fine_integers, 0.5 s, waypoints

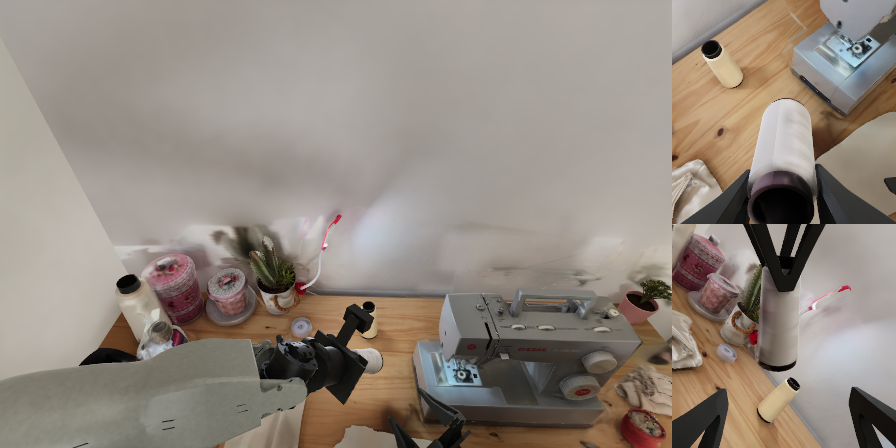R 422 -72 229, 81 58 8, 39 -64 66, 75. L 484 27 278, 50 -47 -73, -68 -73 1, 38. Base. Camera 153 62 857, 79 0 -61, 1 -100 1
42244,-7247,22867,16302,12967,22537,7476,48417,2728,27776,25090,-9785,9848,3835,0,0,0

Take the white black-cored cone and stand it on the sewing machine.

42236,-7241,22864,16300,12956,22540,7638,46982,1016,27613,24857,-9993,9953,2240,0,0,-2
